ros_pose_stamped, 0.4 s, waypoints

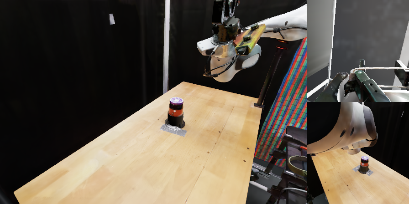R 514 166 574, 1 41 91, -3 -91 41, 52. Camera 350 671 473, 56 -68 -48, -77 -63 0
pose: {position: {x: 0.5137, y: 0.1660, z: 0.5743}, orientation: {x: 0.003, y: 0.211, z: 0.977, w: 0.016}}
gripper: {position: 0.0520}

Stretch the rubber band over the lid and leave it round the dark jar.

pose: {position: {x: 0.5139, y: 0.2235, z: 0.5332}, orientation: {x: 0.002, y: 0.400, z: 0.917, w: 0.003}}
gripper: {position: 0.0521}
